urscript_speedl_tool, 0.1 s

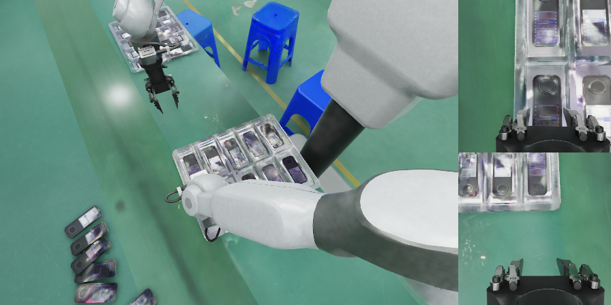R -215 637 519, 9 98 -19, -91 1 -42, 54. L -62 734 186, -9 98 19, 90 0 43, 55. Camera 755, 0 88 47, 100 0 0

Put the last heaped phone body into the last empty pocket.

speedl(in_tool([0.000, 0.000, 0.000, 0.00, 0.00, 0.00]), a=5) # right
rq_move(102) # right
speedl(in_tool([0.016, -0.008, -0.142, 0.03, -0.01, -0.01]), a=5) # left
rq_move(101) # left
